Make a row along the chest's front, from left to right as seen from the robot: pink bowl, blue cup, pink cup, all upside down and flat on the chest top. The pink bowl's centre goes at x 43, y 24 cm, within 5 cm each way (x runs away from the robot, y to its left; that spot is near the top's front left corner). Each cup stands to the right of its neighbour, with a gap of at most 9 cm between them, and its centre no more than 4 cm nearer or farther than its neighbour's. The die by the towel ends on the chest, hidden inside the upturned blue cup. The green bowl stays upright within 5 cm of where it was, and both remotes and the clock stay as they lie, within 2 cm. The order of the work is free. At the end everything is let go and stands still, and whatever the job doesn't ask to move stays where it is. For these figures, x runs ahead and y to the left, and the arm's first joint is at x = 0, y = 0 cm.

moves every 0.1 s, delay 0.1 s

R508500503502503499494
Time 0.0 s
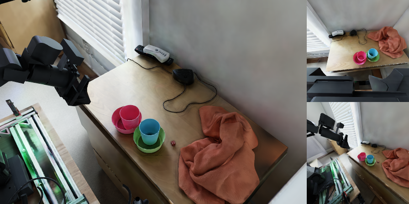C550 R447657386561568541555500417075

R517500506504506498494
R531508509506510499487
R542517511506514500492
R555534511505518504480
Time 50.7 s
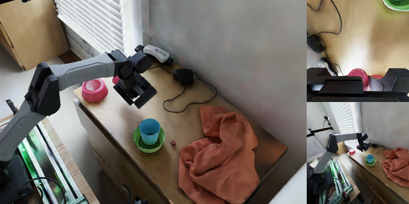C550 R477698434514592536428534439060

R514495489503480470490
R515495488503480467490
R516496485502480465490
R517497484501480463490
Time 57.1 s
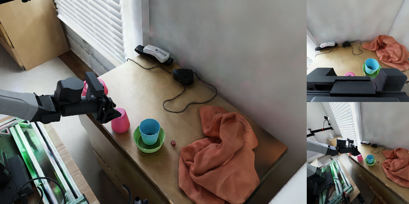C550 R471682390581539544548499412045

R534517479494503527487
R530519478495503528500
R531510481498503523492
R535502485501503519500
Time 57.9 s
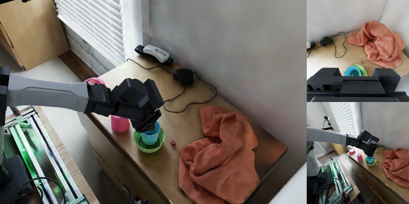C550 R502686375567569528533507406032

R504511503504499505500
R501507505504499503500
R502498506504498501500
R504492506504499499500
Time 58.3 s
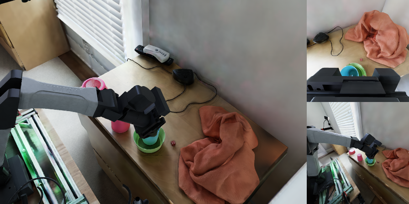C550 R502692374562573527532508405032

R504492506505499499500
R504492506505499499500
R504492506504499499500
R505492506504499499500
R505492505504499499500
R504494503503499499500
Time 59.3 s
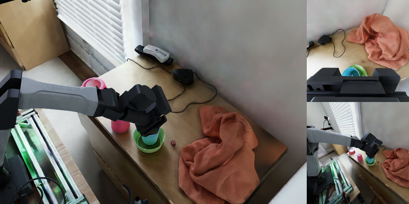C550 R503690375562572531533511406032

hold
R504502501501500498500
R508503502501500496500
R507513502501500496500
R506522501501501497500
R502530500500501499500
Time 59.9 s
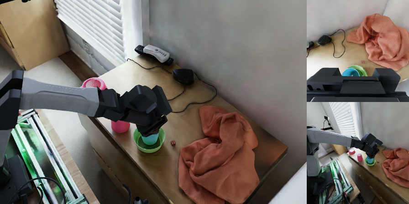C550 R504691376563571531533512406032

R497535499
R497529498499500501500
R498520498
R503508499
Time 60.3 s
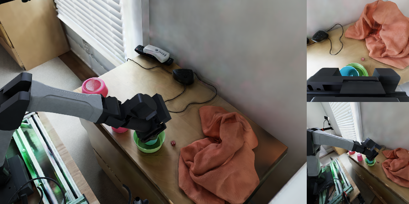C550 R502700375561573531533512406032

R503503500500500497500
R502503500500500497500
R502503499
R502504499
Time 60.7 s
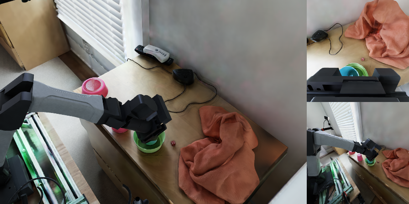C550 R503701375561573531533512406032

R501504499
R500504499
R500502499
R500500499500500499468
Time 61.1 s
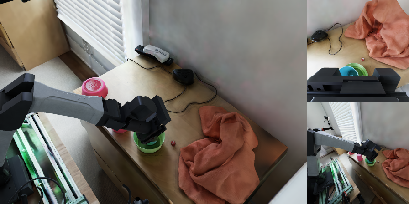C550 R503702375562572531533512406032

R500499499500500500468
R497498498499500501481
R494497497499500503500
R491490495499500504500
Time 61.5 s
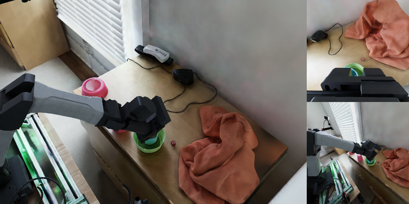C550 R503702375562572531533512406005

R489483494498500506500
R490468492498500505496
R492453491499500504496
R498441494500500499496
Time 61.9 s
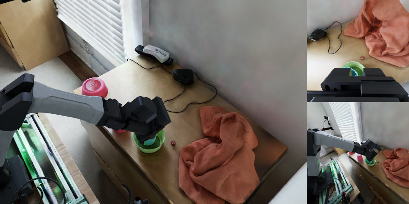C550 R502702374559575530532513406005

R502433496501499496496
R501437499501499495496
R500444501501498495496
R496459500500498497496
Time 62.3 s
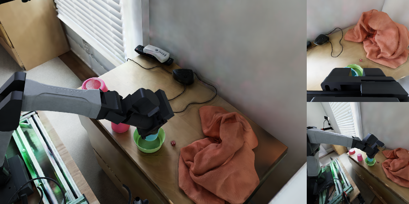C550 R504691373561573530531513406005

R493469500
R492474500
R494473500
R495472500500498497496
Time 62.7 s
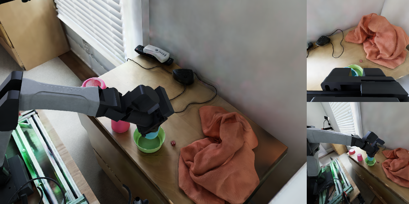C550 R504689373561573530531513406005

R496471500500498497496
R497473501500498497496
R499478501501499497496
R499489501
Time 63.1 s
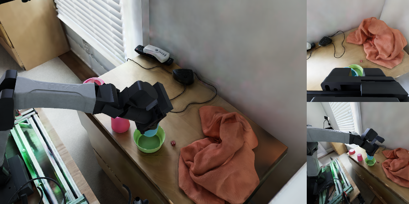C550 R503684373561573530532512406005

R497502500
R497509500
R498510500
R499509500
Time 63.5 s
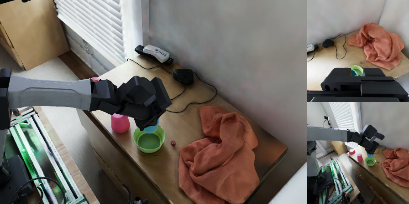C550 R503679373563571531533512406005

R499509500
R500508500
R499508500
R500508500
R499508500
R500508500
R500506499494500499496
R501505497488500497496
R502496503481499493496
R502488511475497489496
R501475525471495483496
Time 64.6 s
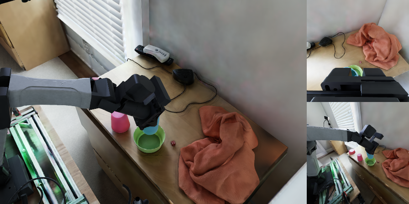C550 R503680373564571528534506406005

R502462534468494477496
R507457538467494472496
R513452540467496468496
R518460541468498466496
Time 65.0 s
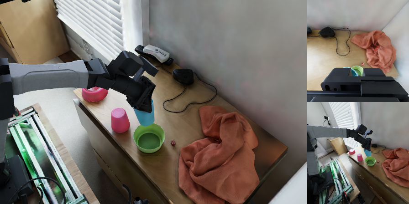C550 R499678388570569515546471416005

R519471541468500466496
R510490543467502469496
R500501545466503472496
R488504546467504474496
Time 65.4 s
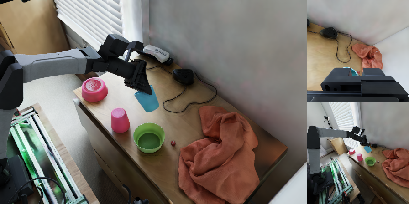C550 R500676406585552502542435436005

R481503547469505474496
R479501545472506476496
R480500544474507477496
R486499541480508478496
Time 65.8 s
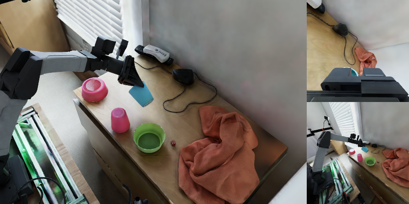C550 R492687424593537492532412466005

R488499539485509480496
R490504531491509483496
R490510524494508486496
R492514513497507489496
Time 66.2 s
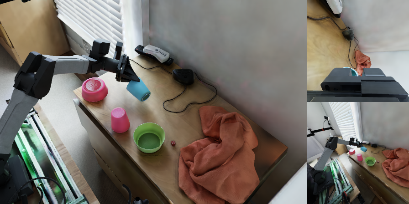C550 R487695438597522486520403484005

R494516507499506492496
R497512502501506494496
R498506501502505494496
R498505502503504496496
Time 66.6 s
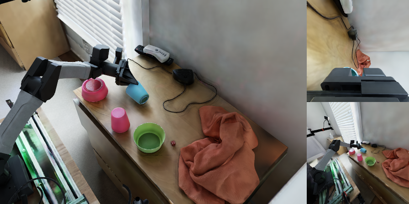C550 R486701440597517482515402489005

R498507501502503497496
R498507501502502497496
R498507501502502498496
R498507501502502498496
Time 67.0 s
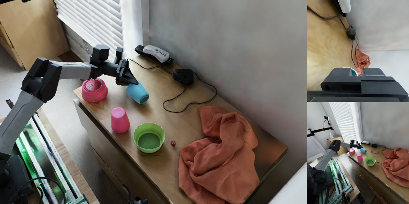C550 R486701440597515481513402488005

R497507501501502498496
R498507501
R498507501501502498496
R498507501
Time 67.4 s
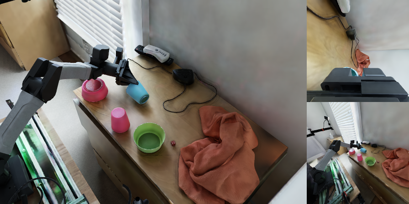C550 R486701440597514480512401488005

R498507501
R499507501500499500540
R499507502500499501540
R499506502500499501534
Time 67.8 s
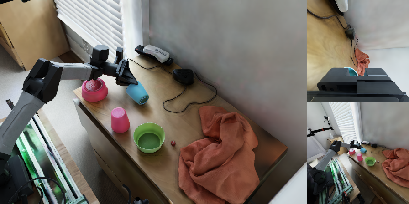C550 R486703440597513478510401487021

R500497502501499501512
R500487503
R501487503
R500488502
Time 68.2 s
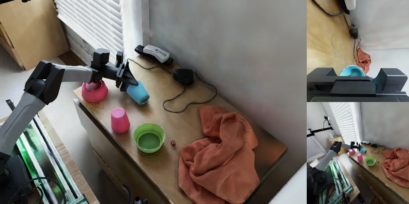C550 R485706439597514478511401488044

R500488502
R500488502
R500489502
R501489502
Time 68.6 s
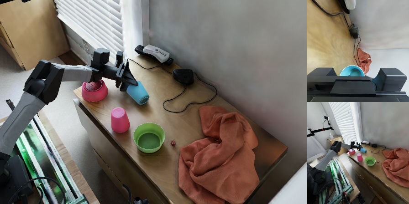C550 R485706439596514478512401488044

R501489502
R501490502
R501491500
R501493500
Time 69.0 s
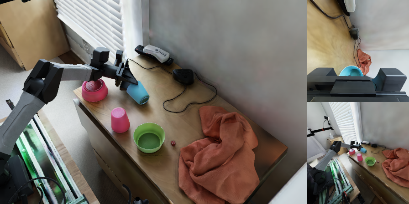C550 R485705440597515480513402488044

R501496499
R501498499
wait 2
R498500499499501500500
R495501500497502501500
R491499506496502501500
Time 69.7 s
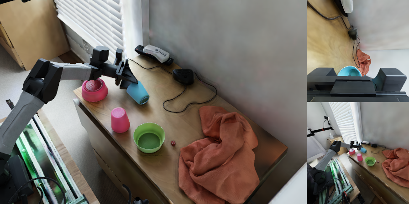C550 R485704440597515480513402488044

R486496511495502501500
R480495517495501502500
R476499519494500503500
R479500514494500505500
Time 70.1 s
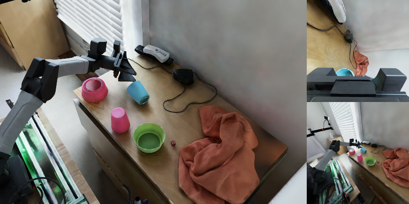C550 R483695447597514482511402484044

R484501508494500506500
R495497497498500508500
R504490490502500510500
R519487481511500512500
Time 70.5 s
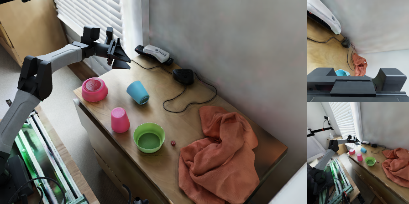C550 R478686453598517485513403480044

R532475475520500512500
R546483463528503514500
R555496456531504515500
R556523449532506518500
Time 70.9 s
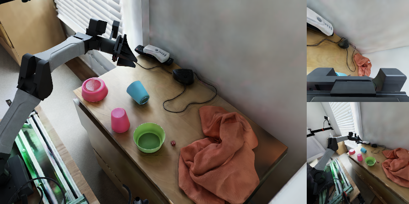C550 R485679448596527488521409466044

R551550447530506522500
R541568444530506526500
R533574443531507528500
R521568438533510530500
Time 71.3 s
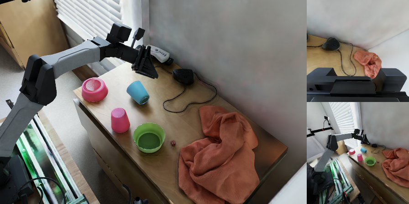C550 R506682425589544491527433431044

R514557436535513529500
R507545438536516529500
R504539442535518529500
R508531451534519526500
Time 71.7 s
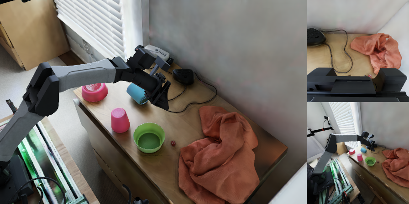C550 R515696401576565496525466409044

R512527456533519524500
R517523465529517519500
R516536469525515518500
R503557475517510520500
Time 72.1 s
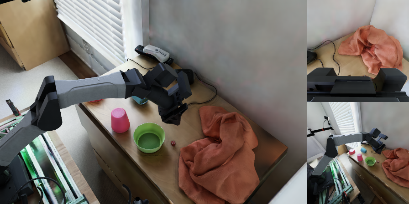C550 R524690385570571505509498400044

R493570480511507522500
R484570491506504521500
R483560500503502517500
R484548503502500513500
